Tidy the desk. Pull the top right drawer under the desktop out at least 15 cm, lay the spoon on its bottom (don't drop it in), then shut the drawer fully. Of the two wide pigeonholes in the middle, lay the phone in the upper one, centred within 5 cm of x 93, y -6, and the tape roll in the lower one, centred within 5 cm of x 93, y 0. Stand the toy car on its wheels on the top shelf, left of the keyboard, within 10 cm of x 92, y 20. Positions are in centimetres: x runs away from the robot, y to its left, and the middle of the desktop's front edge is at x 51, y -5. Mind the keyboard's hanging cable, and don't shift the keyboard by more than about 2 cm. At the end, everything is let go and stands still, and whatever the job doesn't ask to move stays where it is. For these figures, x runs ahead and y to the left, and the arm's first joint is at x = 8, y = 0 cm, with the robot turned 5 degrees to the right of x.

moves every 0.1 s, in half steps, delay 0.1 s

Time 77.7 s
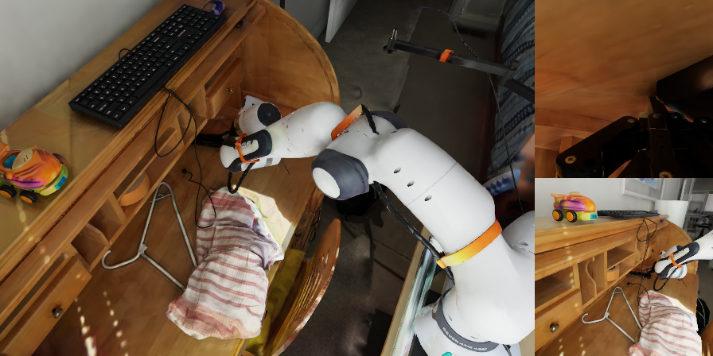C552 R464742485460574554420501440000e544640373

R504494408496482500500
R502494418496482498500
R501494428498484498500
R500494444498486498500
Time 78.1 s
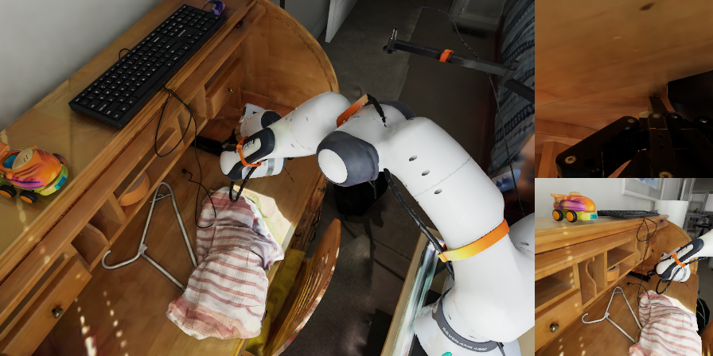C552 R463742475457574551423500436000e545633374

R499494456498488498500
R499494468498490498500
R500494478500492500500
R502480480500494500500
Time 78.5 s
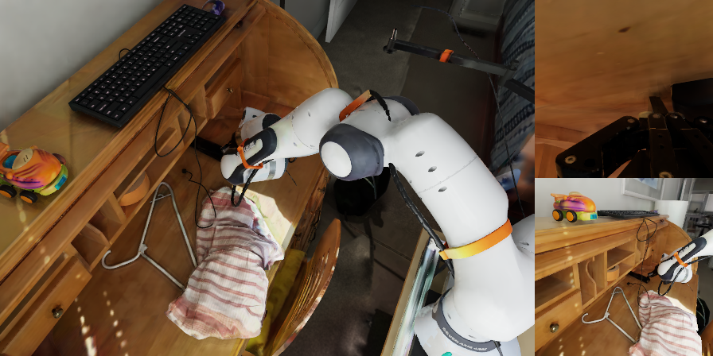C552 R463742471456575550425500434000e546629374

R504468480
R507444475502488502514
R509420469504484504500
R508420465507474509530
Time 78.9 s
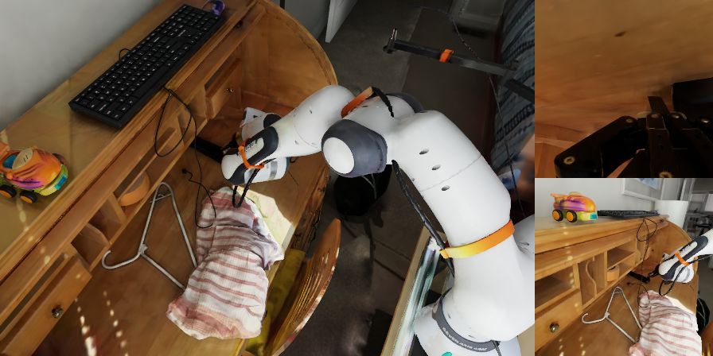C552 R464740469456575549426500432007e548627374

R510430461509466511520
R510448459511462513539
R510460461513462513532
R507466469513464513538
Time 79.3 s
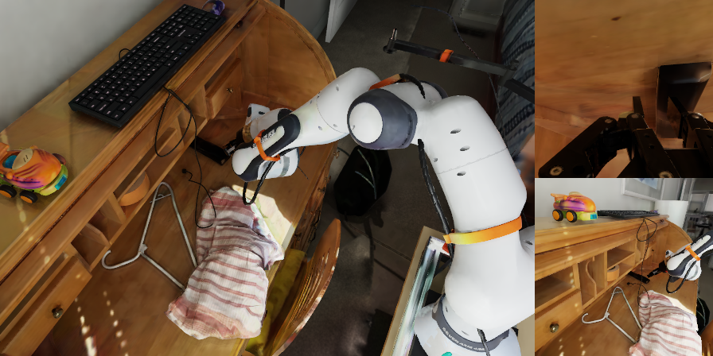C552 R465734464446572543437499422035e560621381

R499468474514468516529
R492470483512474515528
R489470489512480515519
R488470497513486513513
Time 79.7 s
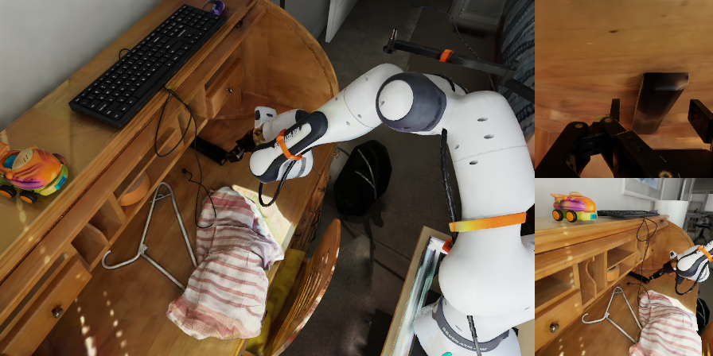C552 R467733458437569535450498414071e573622387

R488468503511490511500
R487468507511492509500
R487468511509496509500
R489468513509496507500
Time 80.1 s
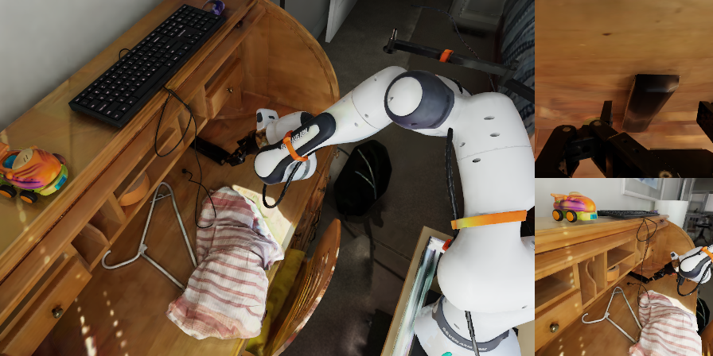C552 R467733457434567533454498411080e577625389

R490470515509498507500
R492470515509498507500
R495476514507498507500
R497486510
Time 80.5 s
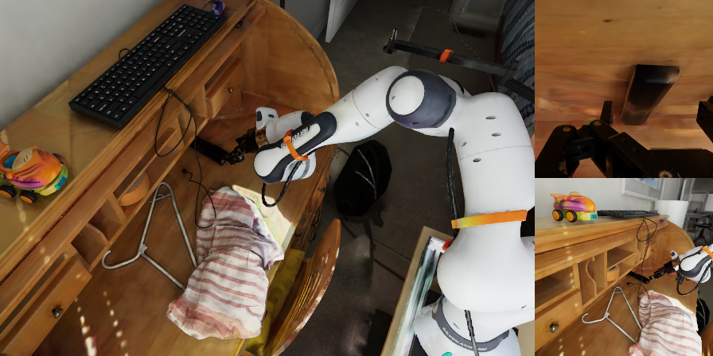C552 R466730457432565534455500411080e578625389

R499494506
hold
hold
R496502500
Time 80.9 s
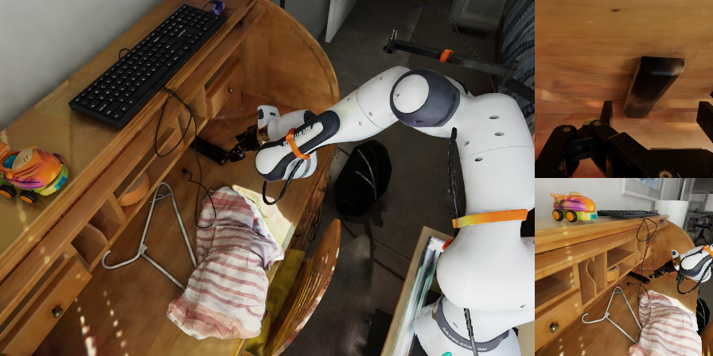C552 R466729458431563535455500411080e580626390

hold
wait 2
R494498499500504498500
R488498497500508498500
R472504497500514498500
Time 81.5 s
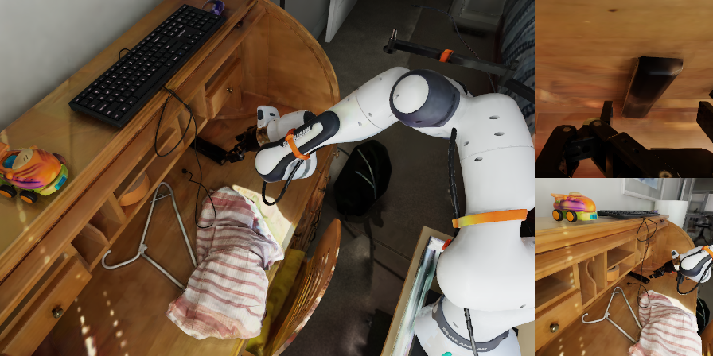C552 R465729458431563535455500411080e579626390

R462514498498520498500
R457530508498516498500
R458540518498512498500
R467544529500510498500
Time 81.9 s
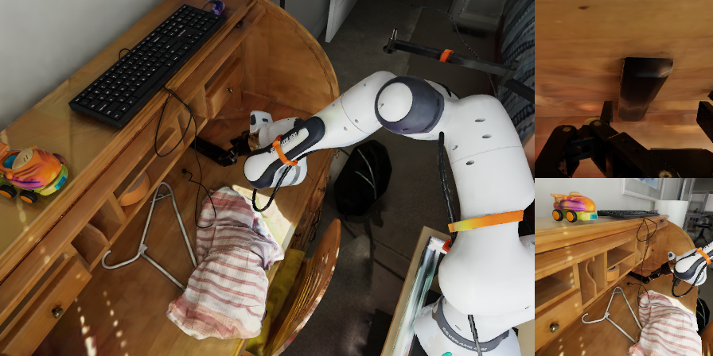C552 R460732456433563538451500413080e572627388

R476550536500508498500
R482548534498508500500
R481542530498506500500
R483532524
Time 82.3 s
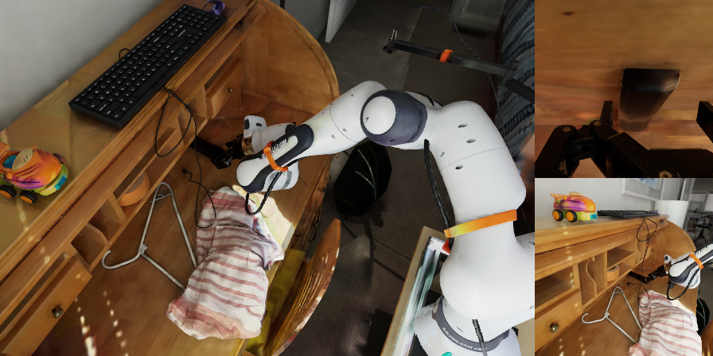C552 R456737459433563540449501414080e567633387

R486524519
R489514513
R493510511
R495506508
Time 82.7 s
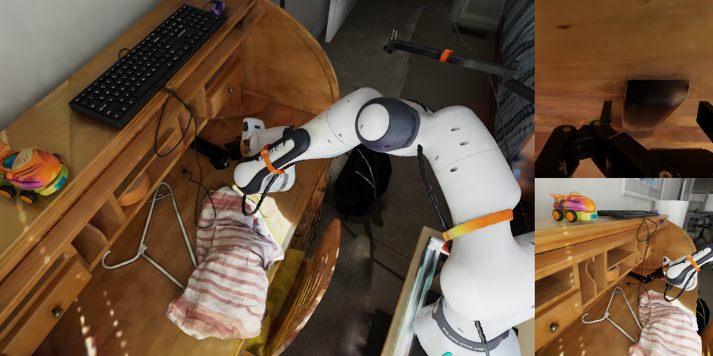C552 R455740460433562541448500415080e565638387

R497506508
R497506506
R498506504
R498506504
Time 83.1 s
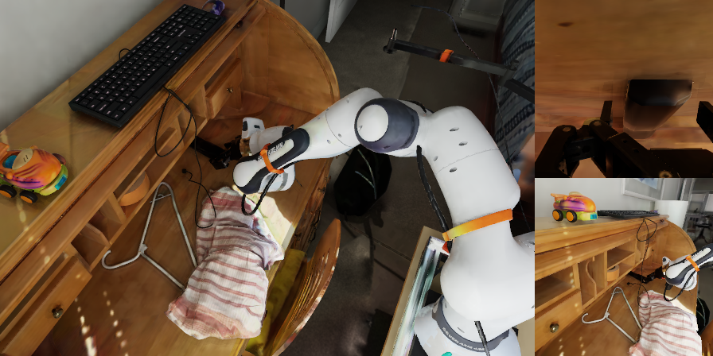C552 R454740461433562541448500415080e565638387

R498502502
R500500502498502498460
R500500500498502500460
R502498500498502500460
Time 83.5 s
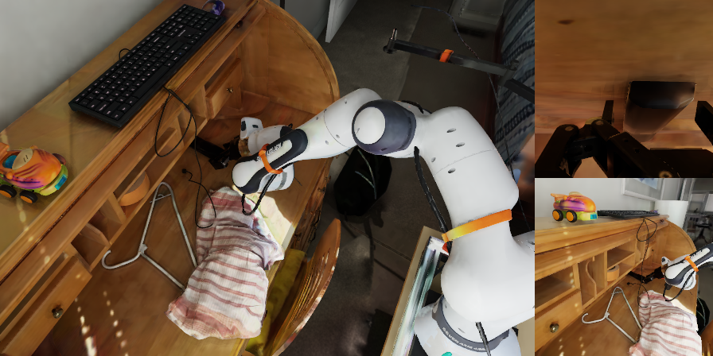C552 R454741461434563541448501414073e564638386

R502498498498502500460
R504498498498502500460
R502498498498500500460
R502498498500500500460
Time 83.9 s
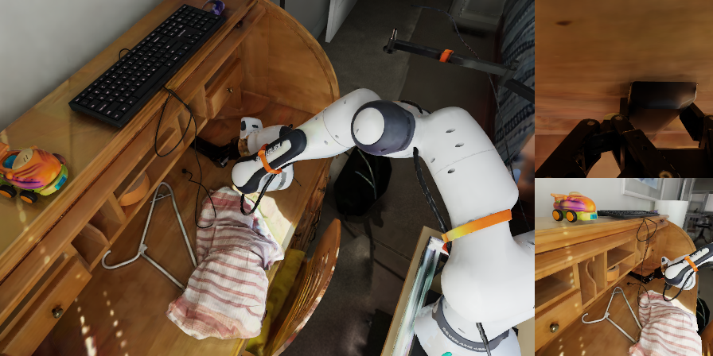C552 R454741462434563541447500415053e563638386

R502498498500500500460
R502498498
R502498498
R502498498
R502498498
R502498498
R502498498
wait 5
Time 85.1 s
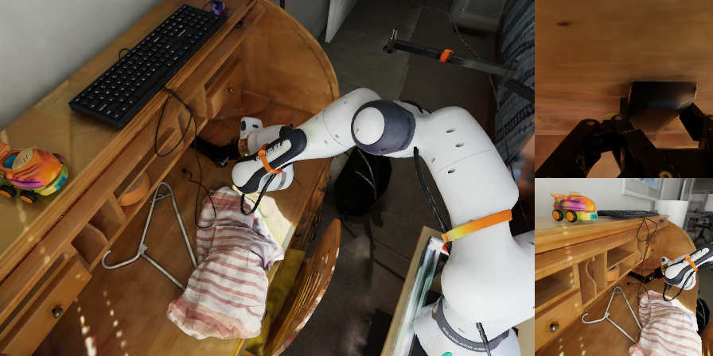C552 R454741461434564541447500415053e563638386

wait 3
R506488499
R510476497
R526446485498502496490
R539422472495504493490
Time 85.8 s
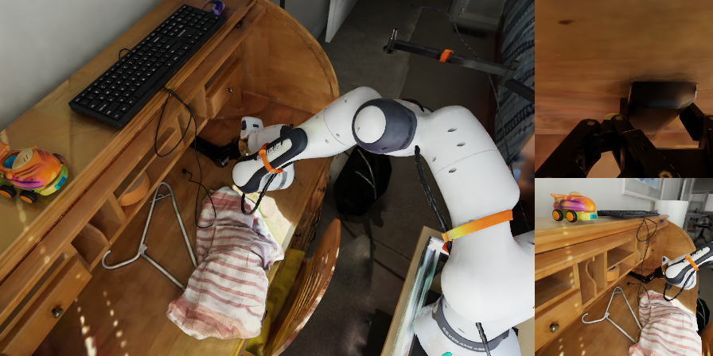C552 R455740461435564541447500415053e564635386

R566400441486508480490
R589386415477512469490
R610380391470516459490
R619372376465518452490
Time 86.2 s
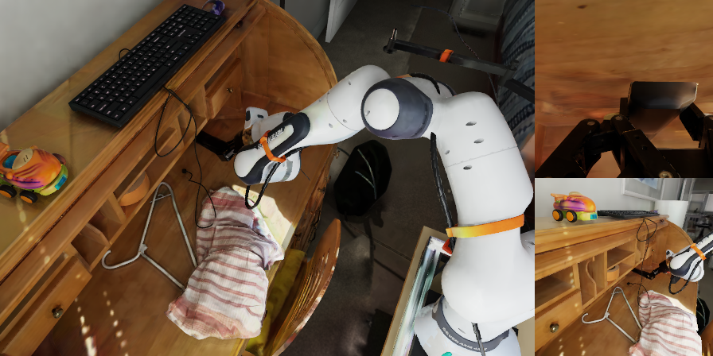C552 R463729456442571539443498418053e564616380

R617366363466522456490
R607366356468526460490
R588376346473530469490
R571390338479532474490
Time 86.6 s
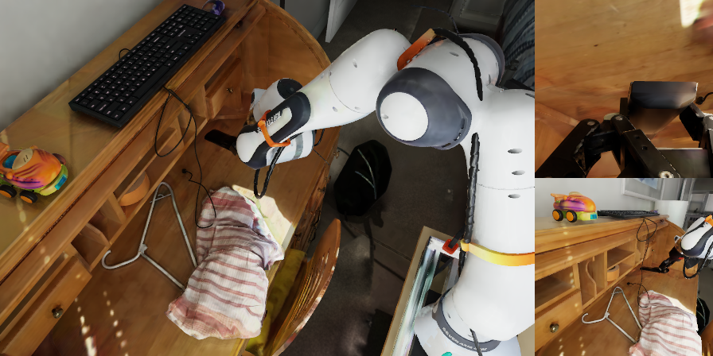C552 R479710441464588532433499426053e560586355

R548402332484534482490
R529410332489536487490
R515438375495526491490
R500442385500524496490
